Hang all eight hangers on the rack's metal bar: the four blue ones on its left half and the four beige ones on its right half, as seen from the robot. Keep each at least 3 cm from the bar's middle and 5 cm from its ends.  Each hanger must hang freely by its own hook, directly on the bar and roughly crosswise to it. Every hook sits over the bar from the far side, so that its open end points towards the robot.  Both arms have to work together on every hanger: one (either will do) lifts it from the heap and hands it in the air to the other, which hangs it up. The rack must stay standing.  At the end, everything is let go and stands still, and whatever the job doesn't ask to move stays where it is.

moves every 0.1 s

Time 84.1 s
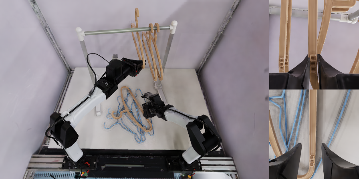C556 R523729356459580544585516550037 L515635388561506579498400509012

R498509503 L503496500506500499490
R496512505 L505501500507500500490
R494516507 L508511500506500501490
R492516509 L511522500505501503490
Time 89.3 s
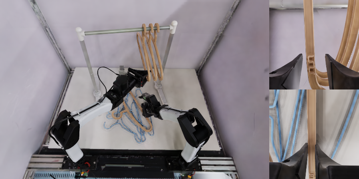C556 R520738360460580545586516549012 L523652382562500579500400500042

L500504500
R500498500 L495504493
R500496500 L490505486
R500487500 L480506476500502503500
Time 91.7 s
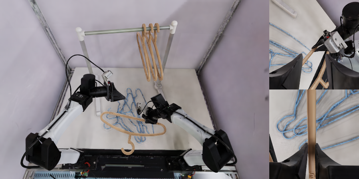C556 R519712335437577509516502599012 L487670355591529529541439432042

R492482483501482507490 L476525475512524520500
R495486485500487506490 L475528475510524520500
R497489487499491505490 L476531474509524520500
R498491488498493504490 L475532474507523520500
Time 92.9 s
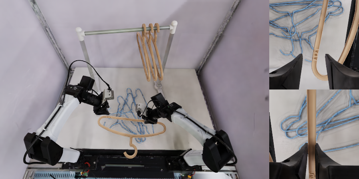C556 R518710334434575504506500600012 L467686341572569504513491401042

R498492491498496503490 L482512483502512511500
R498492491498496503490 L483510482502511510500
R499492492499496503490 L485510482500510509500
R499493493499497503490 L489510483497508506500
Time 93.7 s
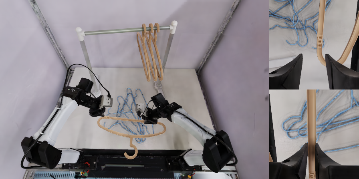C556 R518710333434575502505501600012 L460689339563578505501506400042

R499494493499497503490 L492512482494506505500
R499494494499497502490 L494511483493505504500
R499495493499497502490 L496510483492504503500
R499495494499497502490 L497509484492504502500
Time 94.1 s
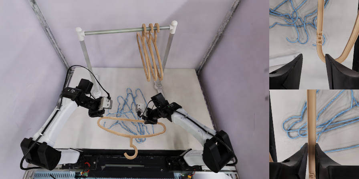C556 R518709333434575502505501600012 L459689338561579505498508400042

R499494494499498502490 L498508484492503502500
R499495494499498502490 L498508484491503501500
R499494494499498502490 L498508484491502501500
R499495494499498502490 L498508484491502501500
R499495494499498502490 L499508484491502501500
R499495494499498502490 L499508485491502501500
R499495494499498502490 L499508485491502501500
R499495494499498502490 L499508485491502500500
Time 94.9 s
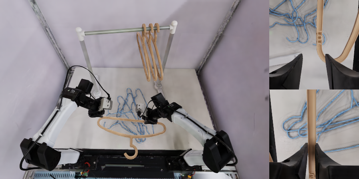C556 R518709333433575502504501600012 L459689338560580506498509400042

R499495494499498502490 L499508485491502500500
R500496495 L499508485491502500500
R500498497 L499507485491502500500
L499507486491502500500
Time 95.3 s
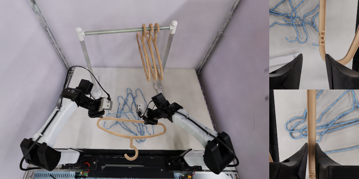C556 R518708331432574501503502600012 L459690338560580505497508400042

L499506487491502500500
L500506488492502500500
L500505489492501500500
L500505490492501500500
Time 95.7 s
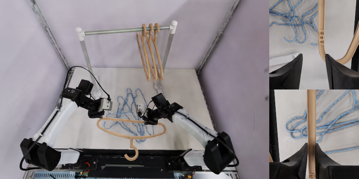C556 R518708331432574500503502600012 L458690337559580504497507400042

L500505490492501500500
L500505490493501500500
L500505490493501500500
L500505490493501500500
L500505490493501500500
L500505490493501500500
L500505490493501500500
L501505491493501500500
L501504494494501499500
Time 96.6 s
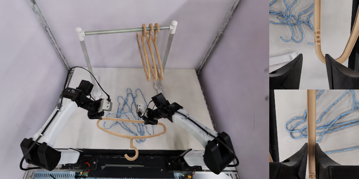C556 R518708331432573500502502600012 L458691335559581501496503400042

L502503496496501499500
L502501498498501498500
L502500499
L502500499
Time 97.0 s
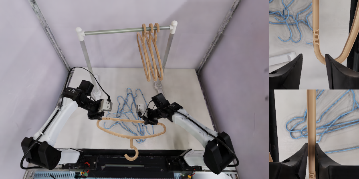C556 R518708331432573500502502600012 L458691335558581499496502400042

L505504499498500498500
L507508499497499498500
L512515499497499498500
L518519499497498498500
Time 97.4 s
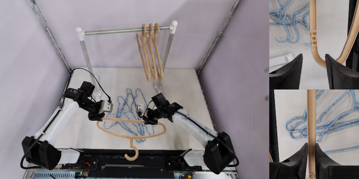C556 R518708331432573500502502600012 L459694333558582497495500400042

L523522500497497498500
L525523503498496497500
L522520506500496497500
L519517508501496498500
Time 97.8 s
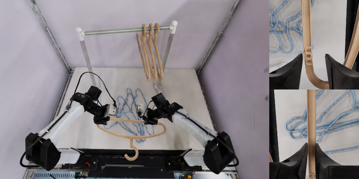C556 R518708331432574500502502600012 L465702331558581494494496400042

L515510509502496498500
L511506509502496498500
L506504508501496499460
L504502507501497499460
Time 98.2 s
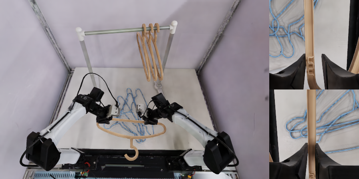C556 R518708331432573500502502600012 L467704332559580496496498400020

L503501506500497500472
L503501504500498500489
R500500501500500500526 L502501504500498500488
R500500501500500500526 L502501504500498500488
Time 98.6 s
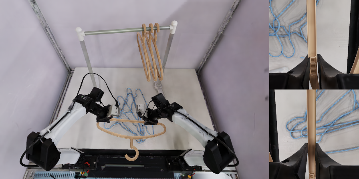C556 R518708331432573500502502600024 L467704332559580496496498400012

R500500501500500500523 L503501504
R501500500 L503501504
R506496499 L503501504
R511490499 L502501504
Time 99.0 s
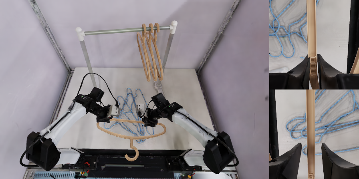C556 R518707331432573500502502600037 L467704332559581496496498400012

R520479497500502499500 L502501504
R527470495500504499500 L502500504
R525472493500503499500 L502500503
R525469487500505499491 L501500504498497498490
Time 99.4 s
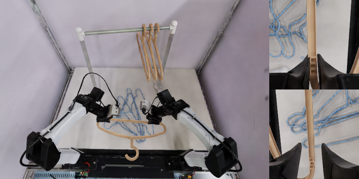C556 R523699332432573503506501600036 L467704332559581496497498400012

R525470483498508497491 L501499505496495497490
R526471481497510497493 L501499505495495496490
R529468480497515496500 L501496506492491493490
R532470479495519494500 L501493507489488489490
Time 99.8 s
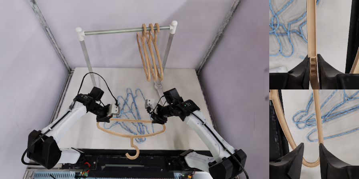C556 R528688328431572508512500599028 L466705333560580495501493400012

R528480483495518494500 L502491506490489489490
R527486486494519493500 L504489506489487486490
R527492487494520493500 L505487506487486484490
R527496490494521493500 L504486508485482481490
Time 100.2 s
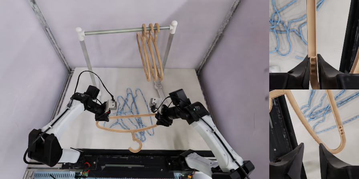C556 R533682323435575515526503597028 L465704335567575496514483402012

R525497493496521494500 L503486509484481480490
R522501497496521494500 L504486509484480480490
R518505501496520494500 L505486509484481480490
R515509504497519495500 L506485510483481480490
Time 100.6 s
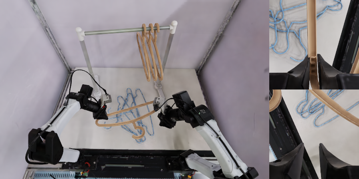C556 R537681322440577522540505591028 L463702337576565501529467410012

R513512505498518495500 L505484512483481479490
R511515506498517495500 L505482514482481480490
R509518509499516495500 L505481515482481480490
R505520512499516496500 L506479517482481481490
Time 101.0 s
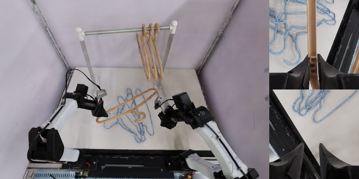C556 R539684322446580526552507585028 L463699341583555507541449424012

R504521514500515496500 L506478518482481481490
R502521515500515497500 L506476520481481481490
R502521517501515497500 L506475522481481481490
R500522518501515497500 L507473523480481481490
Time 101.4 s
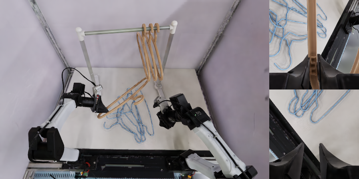C556 R539688324450581530560508579028 L464695346587547515546432444012

R500523518501515496500 L507472524480482482490
R499524519501515496500 L508470525481482482490
R499524520501515496500 L508468526481482482490
R499525520501515497500 L510466528482481482490
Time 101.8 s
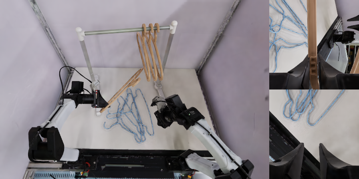C556 R538694327455583533568508573028 L466690352589540524546417468012

R499525521502515497500 L511463528483481483490
R499526521502516497500 L514460529485480483490
R499526521502516497500 L516457531487479483490
R498526522502516497500 L520456532489478484490
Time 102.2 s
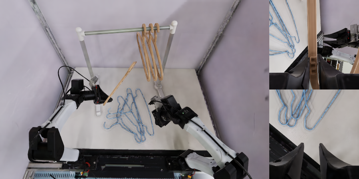C556 R536701331460585535575508565028 L470683359588533533537407494012

R499527522502517496500 L522454535490477484490
R499527522502517496500 L524453537493476484490
R500528522502517496500 L525454539495475484490
R501522518503515497500 L519459534499478487490
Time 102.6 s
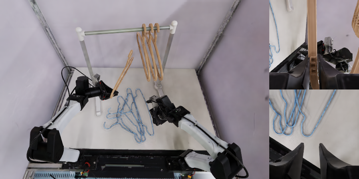C556 R535708335467587537582507556028 L479675366585529544526404514012

R502522517503515497500 L520461535501478488490
R502522517503515497500 L521461538502477488490
R503522517502514497500 L521462537504478489490
R503526517502515496500 L524461541505478489490
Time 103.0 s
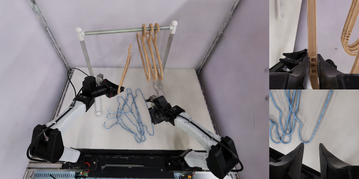C556 R534713338472588539587507548028 L487672371579528555517404524012

R503526518502516496500 L525458545507476488490
R504527518502517496500 L525455546509476488490
R503532521502520495500 L524451544509477489490
R503538523502523494500 L521446543509477491490
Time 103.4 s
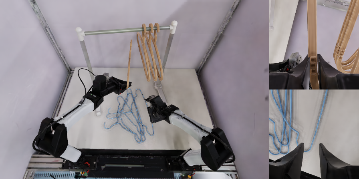C556 R532721342479590539593506537028 L498670379570526566508405529012

R503537523502523494500 L512438536509481493490
R503533522503521495500 L504435526508485494490
R504519519505517496500 L496439517506489496490
R504509516506513498500 L493444512505491497490
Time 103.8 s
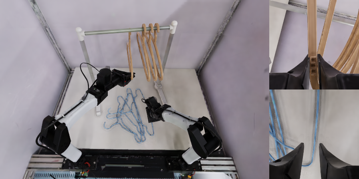C556 R532731346489592538597503522028 L501656385564521574502403525012

R504501513506509498500 L495444509508493497490
R504499511506506498500 L497446508510494497490
R505499509506505497500 L497451507510495497490
R505499509506505497500 L500455507512496497490
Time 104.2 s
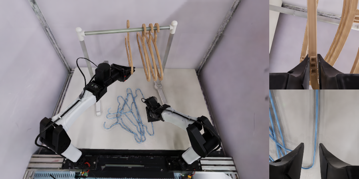C556 R532732347489591539598503519028 L501646386562518576501403522012

R505499508505505497500 L502459507513496497490
R505499508505504497500 L504462506514496497490
R505499507505504497500 L503466506513496498490
R506499507505504497500 L504467505513497498490
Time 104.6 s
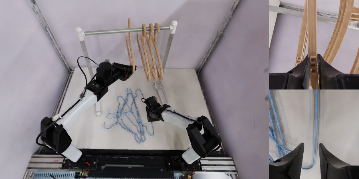C556 R532732347489591540598503519028 L503644387562517577501402521012

R505499507505504497500 L504466505514497497490
R505499507505504497500 L505467505514497497490
R506499507505504497500 L506468505515498497490
R506499507505504497500 L506469505514498497490
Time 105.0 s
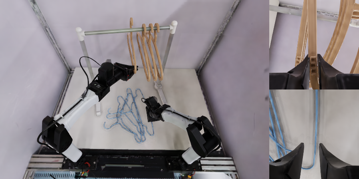C556 R532732347489591540598503519028 L505644386562516577502402519012

R506499507505504497500 L505470505514498497490
R506499507505504497500 L503470504513497497490
R506499507505504497500 L501469504513497497490
R505500506504503497500 L499468505512497497490
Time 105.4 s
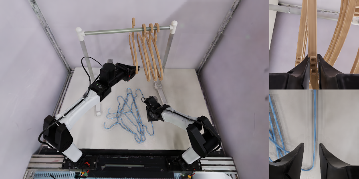C556 R532731348491590542598502517028 L507645386563515576502402518012

R504500504503502497500 L497469506512497497490
R503501501 L497469506511497497490
R503501500 L497469506511497497490
R502502499 L497469506511497497490
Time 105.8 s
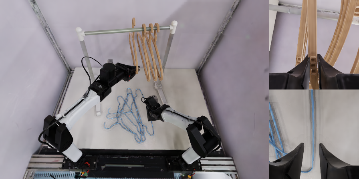C556 R532731349493590544599500516028 L507645386563515576503402518012

R502502499 L497468506511497497490
R502502499 L497468505512497496490
R502502499 L497470504511497496490
R502502499 L497475504509497497490
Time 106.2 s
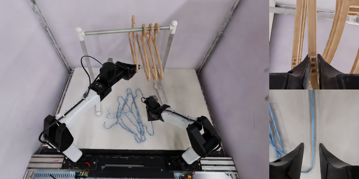C556 R532731349493589544599500516028 L507642387562512577502401515012

R502502499 L497478503508497497490
R502502499 L497479503508498497490
R501502498 L497479502508498497490
R501502498 L498479502508498497490
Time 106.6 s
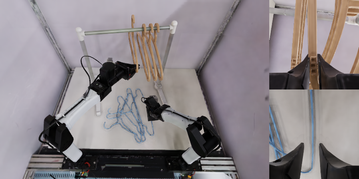C556 R533731349493589544599499516028 L507642387562512578501401514012

R501502498 L497479502507498498490
R501502498 L497480502507498498490
R501502498 L497480502507498498490
R501502498 L497480502507498498490
R501502498 L497480502507498498490
R501502499 L497480502507498497490
R501501499 L498480502507498497490
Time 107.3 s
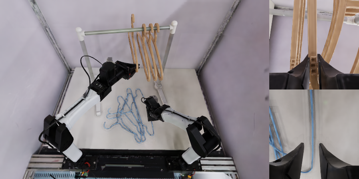C556 R533731349493589544599499516028 L507641387562510578501401512012

L498482501506499497490
L499486501505499498490
L499487500504499498490
L499488500504499498490
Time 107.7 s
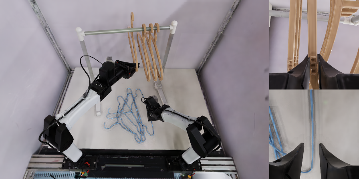C556 R533731349493589544599499516028 L507640388561509579501401511012

L499488500504499498490
L499488500503500498490
L499489500503500499490
L499489500503500499490
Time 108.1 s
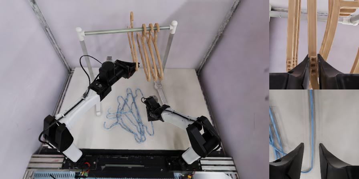C556 R533731349493589544599499516028 L507639388561508579500400510012

L499491500503500499490
L499493500
L499494500
L499494500
R501502500 L499487501507499498490
R501504501 L500481501511498497490
R500509504 L502483502514498497490
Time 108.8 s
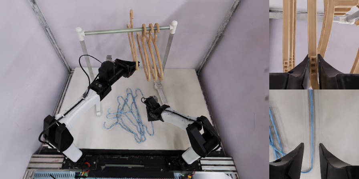C556 R533732349494590544599499516028 L507636388561503579499400505012

R500513506 L504490502514499497490
R498516509 L507504502512499499490
R498516511 L510518503509499500490
R497513512 L511522503507499501490
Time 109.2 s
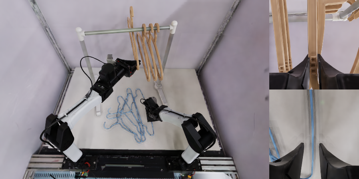C556 R532737349495590542599498516028 L509636388560494579498400495012

R498511512 L510522502505499501490
R499507511 L508521502504499500490
R500505509 L506521502503499500490
R500504507 L506523501501499500490
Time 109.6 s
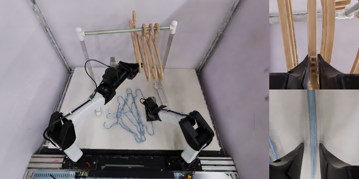C556 R532739352494590544599499515028 L511641389560492579498400491012

R501504505 L506525500
R502504503 L505524496498500501490
R502504503 L504522493497500501490
R502504502 L504518490496500500490
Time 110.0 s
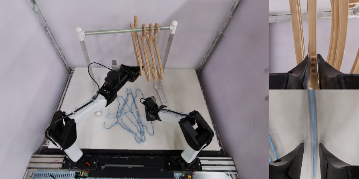C556 R531739352494589544599499515028 L513647388560494580499400493012

R503504502 L503514488496500499490
R503504502 L501508489497500499490
R503504502 L498503489498500498490
R503504502 L496500489498499497490
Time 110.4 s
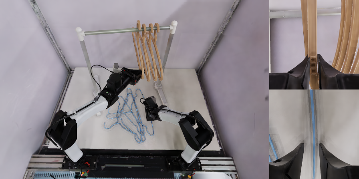C556 R531739352494589545599499515028 L515651386561498579501400496012

R503504502 L496500488498499497490
R502504501 L497499487498500497490
R502504499 L497498487498500497490
R501504498 L496498488498500497490
